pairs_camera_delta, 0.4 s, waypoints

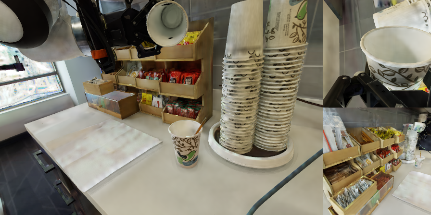R 27 -205 377, 98 -18 1, 14 78 61, 73. Camera 335, -11 -91 -39

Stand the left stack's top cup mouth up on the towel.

position x=-28 y=+32 z=+18 rotation rx=-22.3 ry=+0.5 rz=+3.5 grip=+1
